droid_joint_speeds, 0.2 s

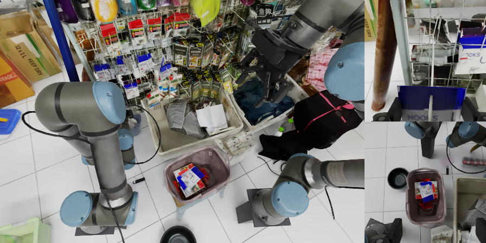R joints -42 -66 -83 -110 112 -62, 232 -175 926, -16 41 -90, 93 37 0, 87. L joints -90 -122 -149 57 109 -12, 487 333 474, 81 31 -50, 35 -94 0, 71. Camera -112 28 1367, 51 -3 -86, -4 -100 1

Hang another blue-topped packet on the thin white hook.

[0.00, 0.00, 0.00, 0.00, 0.00, 0.00, 0.00, 0.00, 0.01, 0.01, -0.02, 0.00, 0.00, 0.35]
